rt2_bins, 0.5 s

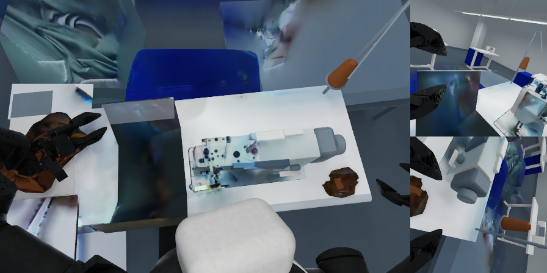R 278 -559 246, 72 38 -58, 48 -88 3, 92. L 472 376 251, 57 -78 -26, -43 -2 -90, 57. Camera 148 33 1091, 30 -1 -95, -3 -100 0

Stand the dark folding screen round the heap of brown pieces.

0 128 128 128 128 128 128 0 137 115 124 124 127 121 154
